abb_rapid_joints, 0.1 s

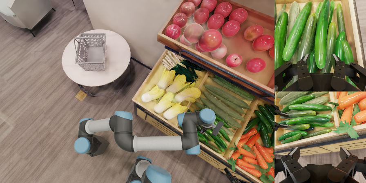R joints -254 -83 82 -74 -50 -68, 415 -640 384, 56 36 -74, -5 -88 -47, 85. L joints -235 -38 24 -98 -97 39, 599 -431 338, 12 -39 -92, -98 7 -16, 47. Camera 243 -92 1298, 30 20 -93, 56 -83 0
T_ROB_R: MoveAbsJ [-254.0,-83.5,82.1,-74.3,-50.1,-67.6], vmax, fine, tool0;
T_ROB_R: g_MoveTo 85.0;
T_ROB_L: MoveAbsJ [-235.0,-38.3,23.6,-98.1,-97.1,39.4], vmax, fine, tool0;
T_ROB_L: g_MoveTo 46.9;

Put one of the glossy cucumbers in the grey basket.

T_ROB_L: MoveAbsJ [-235.3,-37.8,25.9,-101.0,-96.4,37.7], vmax, fine, tool0;
